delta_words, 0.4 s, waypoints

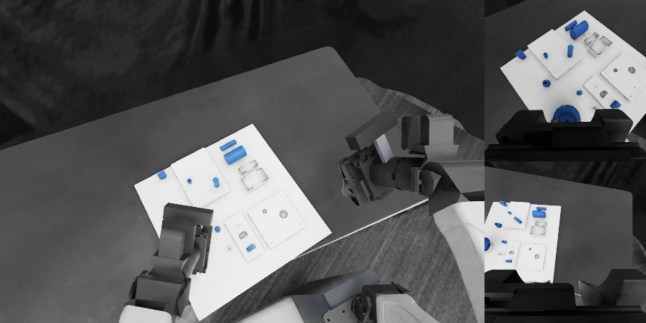R 247 589 218, -33 83 44, 81 1 59, 59. L -109 708 97, 8 83 55, 99 1 -16, 30. Camera 762, 0 91 42, 100 0 0

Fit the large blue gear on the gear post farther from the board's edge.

L down 9 away 4 tipaway 0 close 15
